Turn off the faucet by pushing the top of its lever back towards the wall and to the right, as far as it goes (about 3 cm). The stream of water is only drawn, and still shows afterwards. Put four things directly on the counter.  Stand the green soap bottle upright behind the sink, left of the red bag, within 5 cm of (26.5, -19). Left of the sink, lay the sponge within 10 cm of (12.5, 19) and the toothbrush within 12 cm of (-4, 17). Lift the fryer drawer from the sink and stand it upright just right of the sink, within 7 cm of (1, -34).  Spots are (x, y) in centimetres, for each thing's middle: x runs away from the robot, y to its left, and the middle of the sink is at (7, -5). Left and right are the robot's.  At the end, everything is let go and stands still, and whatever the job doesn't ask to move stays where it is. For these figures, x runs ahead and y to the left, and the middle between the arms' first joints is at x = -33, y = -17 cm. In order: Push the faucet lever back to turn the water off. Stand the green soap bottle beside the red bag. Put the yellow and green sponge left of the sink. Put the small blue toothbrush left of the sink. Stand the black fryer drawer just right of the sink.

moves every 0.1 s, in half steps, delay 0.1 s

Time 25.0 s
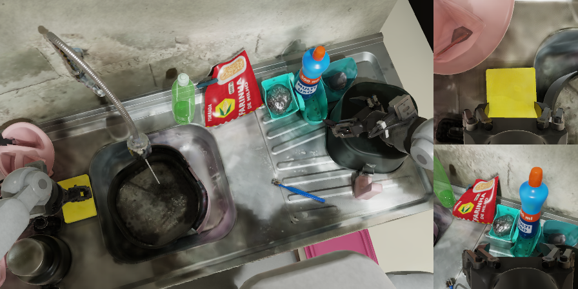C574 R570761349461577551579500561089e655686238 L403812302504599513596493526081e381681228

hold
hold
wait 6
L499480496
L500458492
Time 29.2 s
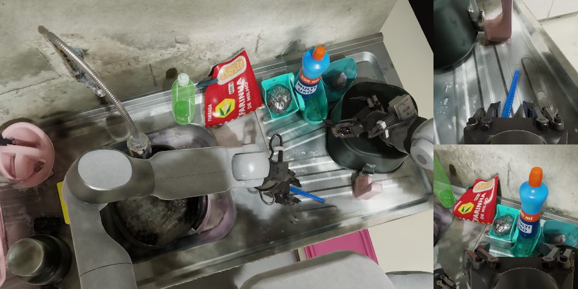C574 R570761349461577551579500561089e655686238 L557812306557582495492500400041e441706290

L503506503e494530494
L497504501
L492506504
L492506504
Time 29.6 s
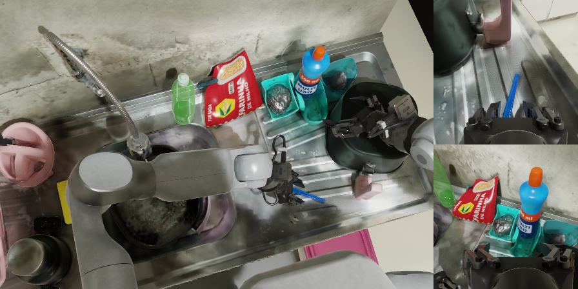C574 R570761349461577551579500561089e655686238 L559812306558581495491500400041e441709290

L492506504
L493506502
L493506502
L492506504
L492506504499498502460
L493506502499498502460
L492504500499500502473
L493502502499500502490
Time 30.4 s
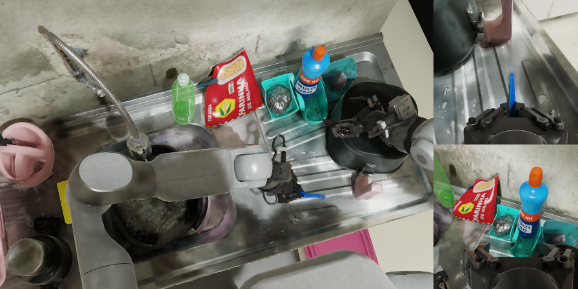C574 R570761349461577551579500561089e655686238 L559813306558582495492500400012e441709290

L495502503500500500490
L495502503500498500490
L491480501
L490458499
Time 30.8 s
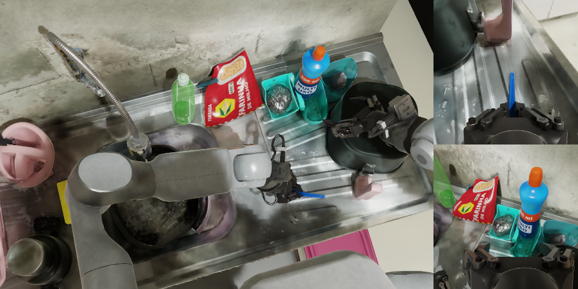C574 R570761349461577551579500561089e655686238 L557812306557582495492499400012e440707290

L494440498
L495438496
L499462497e485490495
L503484499e492504498
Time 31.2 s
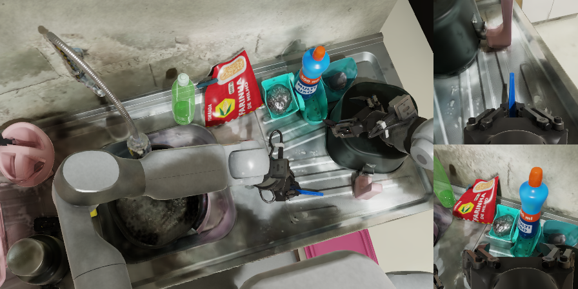C574 R570761349461577551579500561089e655686238 L555803306557582496493500400012e437703289

L504496495
L503496499
L504496499
L504496499
hold
